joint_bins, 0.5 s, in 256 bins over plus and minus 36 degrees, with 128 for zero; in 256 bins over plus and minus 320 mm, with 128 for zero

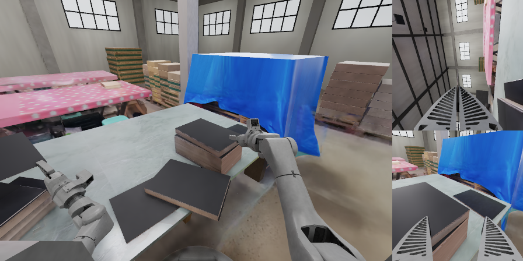R joints -67 -1 0 -103 -1 -55 0, 520 -244 227, 90 -3 -43, -2 -100 3, 119. L joints 80 13 -2 -68 58 50 41, 283 651 232, 50 81 29, 14 25 -96, 2. Base. Camera -236 25 665, 88 -2 -47, -1 -100 1

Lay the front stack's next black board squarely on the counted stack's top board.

128 128 128 128 128 128 128 253 91 85 108 157 120 183 122 0 128 128 128
